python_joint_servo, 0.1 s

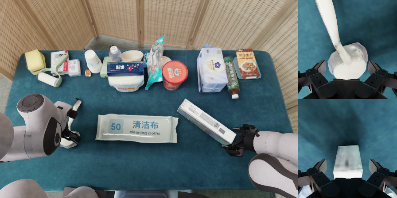R joints 68 -32 -113 -166 -43 170 72, 334 -327 52, 22 34 -91, -85 52 0, 85. L joints -45 4 68 -171 8 165 -16, 253 373 36, -15 4 -99, -23 -97 0, 85. Camera 166 16 849, 36 3 -93, 12 -99 1
right.servo_j([1.181, -0.567, -1.980, -2.890, -0.742, 2.970, 1.248])
right.gripper.move(0.085)
left.servo_j([-0.788, 0.067, 1.186, -2.977, 0.133, 2.873, -0.282])
left.gripper.move(0.085)

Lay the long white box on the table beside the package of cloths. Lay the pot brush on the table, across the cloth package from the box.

right.servo_j([1.188, -0.563, -1.981, -2.895, -0.743, 2.976, 1.254])
left.servo_j([-0.793, 0.059, 1.196, -2.977, 0.145, 2.867, -0.285])
